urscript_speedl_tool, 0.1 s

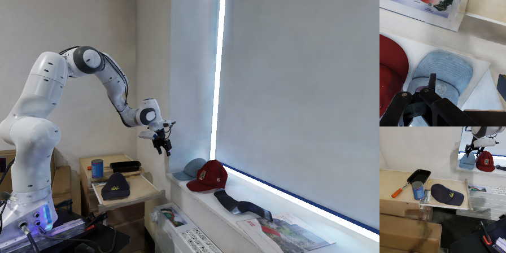R -142 334 1235, 24 96 16, -72 6 69, 75. Camera 546, 0 13 99, 100 -3 0

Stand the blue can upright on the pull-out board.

speedl(in_tool([0.071, 0.128, -0.021, -0.05, 0.08, -0.25]), a=5)
rq_move(0)
